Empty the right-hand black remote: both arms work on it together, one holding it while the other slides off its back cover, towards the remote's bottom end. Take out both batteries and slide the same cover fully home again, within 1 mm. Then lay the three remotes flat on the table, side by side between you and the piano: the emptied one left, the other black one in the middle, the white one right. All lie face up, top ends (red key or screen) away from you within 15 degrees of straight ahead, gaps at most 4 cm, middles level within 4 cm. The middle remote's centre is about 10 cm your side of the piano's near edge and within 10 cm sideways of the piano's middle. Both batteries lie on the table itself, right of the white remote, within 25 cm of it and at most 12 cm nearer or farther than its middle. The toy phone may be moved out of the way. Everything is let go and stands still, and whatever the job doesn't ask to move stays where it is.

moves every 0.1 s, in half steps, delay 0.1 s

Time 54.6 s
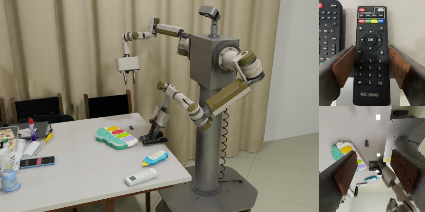C520 R450653768512595470594499535050 L487715701461591484464501593048

L500502500499500497515
L499500502500500500509
hold
hold
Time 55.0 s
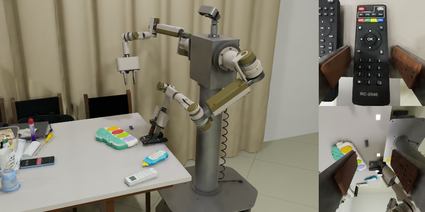C520 R450653768512595470594499535050 L488716702462591484464501593063

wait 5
L500474500
L501448498
L495424479500500500510
L493410457500498500510
L488444419501496503500
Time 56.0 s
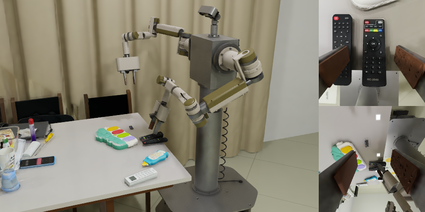C520 R450653768512595470594499535050 L488701698463592484464501593073

L486482390501494503500
L488498374498492499500
L488500378499492502500
L489500376499492502500
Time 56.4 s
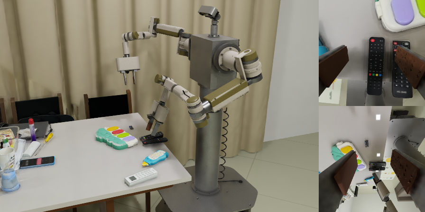C520 R450653768512595470594499535050 L485699674463591483459501591073

L489500376500492500500
L489500376500492500500
L490502374498492499500
L490502374500492500500
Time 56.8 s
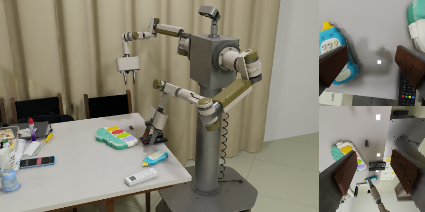C520 R450653768512595470594499535050 L482699648464591481455501589073

L491500377500492500500
L492500373500492500500
L491500377499492502500
L492502375499492502500
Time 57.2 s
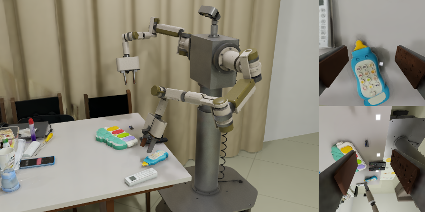C520 R450653768512595470594499535050 L480699626464591480452500588073

L492502375500492500500
L492500379498490499500
L492500384500492500500
L493500410
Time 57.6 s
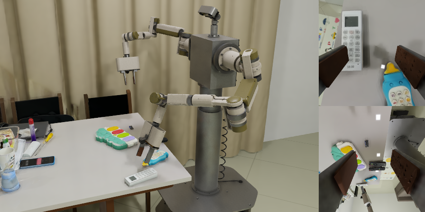C520 R450653768512595470594499535050 L478700598465591478447500585073

L497500435500494500500
L499500468
L501500492
hold
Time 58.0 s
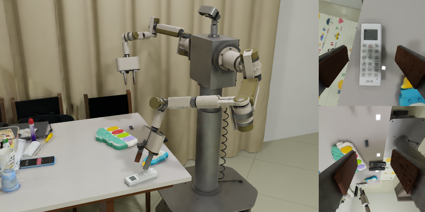C520 R450653768512595470594499535050 L477700589465591477445500583073

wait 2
L495522496500502500500
L493544491498504499500
L496562492
L499570497
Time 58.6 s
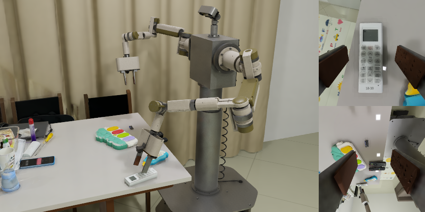C520 R450653768512595470594499535050 L476707587465591477446500584073

L501554498
L502534501
L501516503
L502504501
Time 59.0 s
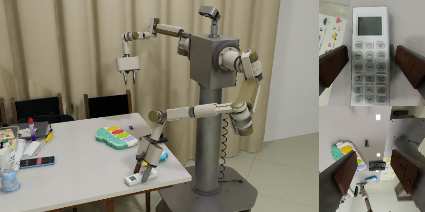C520 R450653768512595470594499535050 L476715587465591477447501585073

hold
hold
L500500500500502500460
L500500500500502500460
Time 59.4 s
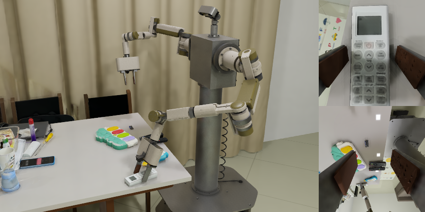C520 R450653768512595470594499535050 L476715587465591477447500585062

L500500500500500500460
L500500500500500500460
L500500500500500500460
hold
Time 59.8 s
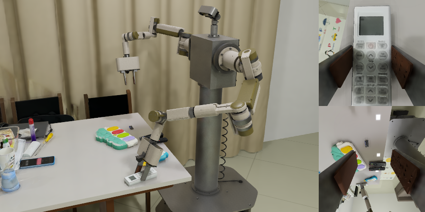C520 R450653768512595470594499535050 L476715588464591477447500585052

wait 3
L500474500
L500446500
L498424523
L499408542499502502490
L498440580499506502490
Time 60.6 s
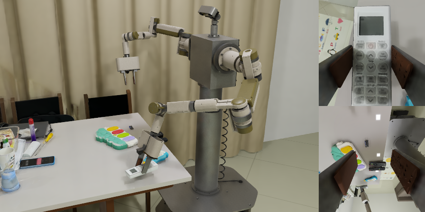C520 R450653768512595470594499535050 L477704590465591477447501585052

L498478613500506500490
L500494624502506501490
L500496624502506501490
L500498624500508500490
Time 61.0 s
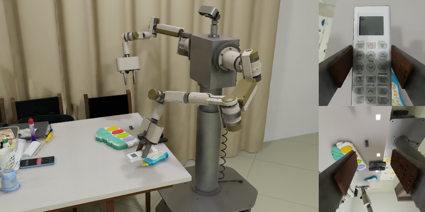C520 R450653768512595470594499535050 L476697616464591479450500586052

L500498624500508500490
L501498627500506500490
L500498626500506500490
L501498629502508501490
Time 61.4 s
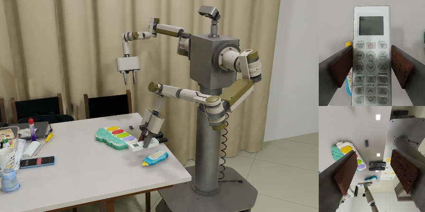C520 R450653768512595470594499535050 L477697639463591480453500588052

L501496627502508501490
L501496627500506500490
L501498627500506500490
L503498629502508501490
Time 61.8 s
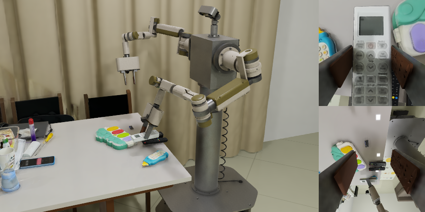C520 R450653768512595470594499535050 L477696665462591482457500590052

L501496627500508500490
L503496629500508500490
L503496627
L504498625500506500490
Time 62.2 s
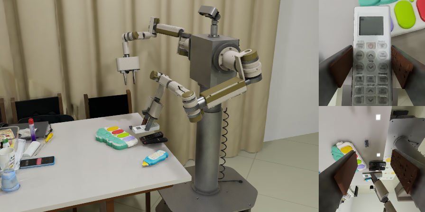C520 R450653768512595470594499535050 L477696691461591483461500592052

L504500625500508500490
L505534605
L504568581
L505568543
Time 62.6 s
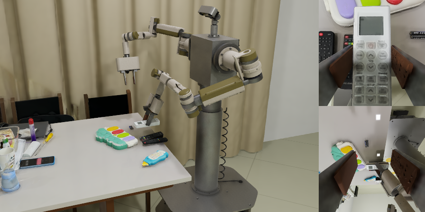C520 R450653768512595470594499535050 L477703716460590484463500593052

L506558513
L504532501
L503506499
hold
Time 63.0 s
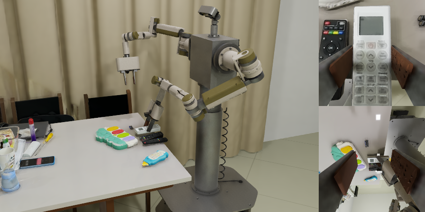C520 R450653768512595470594499535050 L478711718461591484463500593052

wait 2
L498516499499504502490
L498532499499506504490
L503528499
L502516501
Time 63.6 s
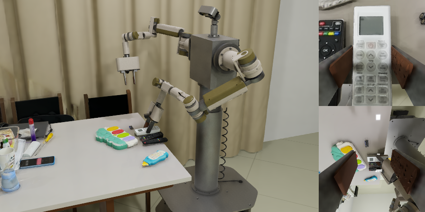C520 R450653768512595470594499535050 L479715718459590485466500594052

L500508500500500500515
L500502500500500500515
L501500498500500500508
hold
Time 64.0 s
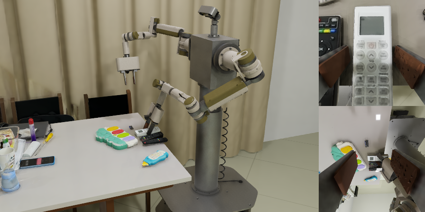C520 R450653768512595470594499535050 L478716718459590485466500594067

hold
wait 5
L500472500
L500444500
L498414482
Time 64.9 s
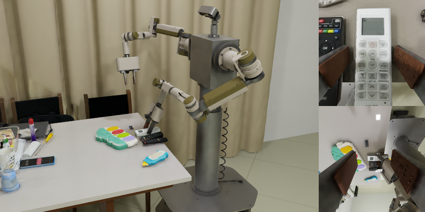C520 R450653768512595470594499535050 L478710718459590485466500594067

L499394463
L499416423
L502444392
L505462378
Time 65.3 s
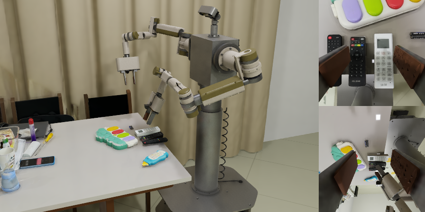C520 R450653768512595470594499535050 L480693703459590486467500594067

L505470374
L506472372
L506470372
L507472368
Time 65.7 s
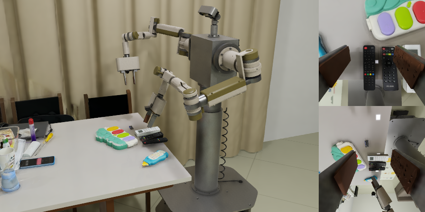C520 R450653768512595470594499535050 L481687680459590485466500594067

L508472371
L507472374
L506472376
L505478401
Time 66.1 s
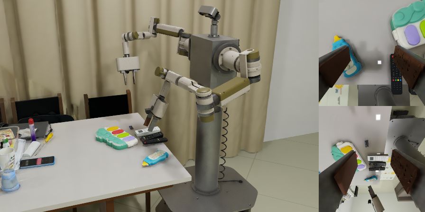C520 R450653768512595470594499535050 L483681654459590485467500594067

L504484427
L503492465
L500498489
hold
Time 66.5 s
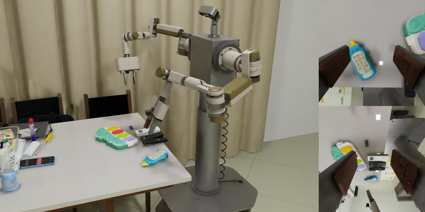C520 R450653768512595470594499535050 L484679642459590485466500594067

hold
hold
hold
hold
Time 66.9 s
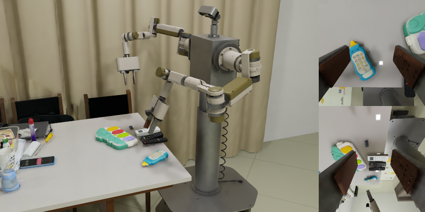C520 R450653768512595470594499535050 L484679642459590485466500594067

hold
hold
hold
hold
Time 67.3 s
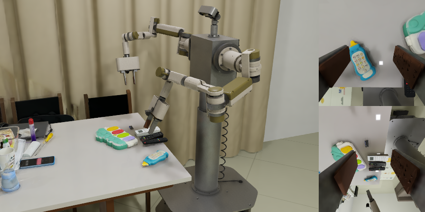C520 R450653768512595470594499535050 L484679642459590485466500594067

hold
hold
hold
hold
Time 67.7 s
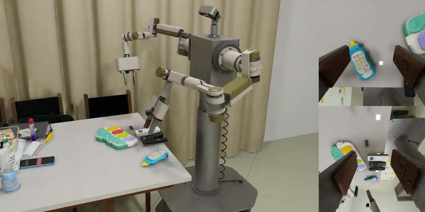C520 R450653768512595470594499535050 L484679642459590485466500594067

done
